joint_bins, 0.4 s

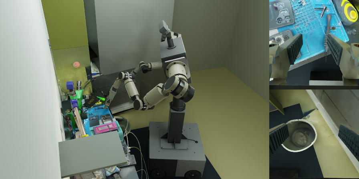R joints 119 -89 69 83 -9 -60 -155, 528 -424 -141, 59 0 -81, 0 -100 -1, 76. L joints -143 -106 145 -84 1 103 -57, 620 190 59, 44 1 -90, 1 -100 0, 42. Base. Camera 314 1701 1257, 4 -82 -56, -100 -5 0

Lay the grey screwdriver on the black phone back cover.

128 128 128 128 128 128 128 255 126 125 129 133 125 123 132 140 128 128 128
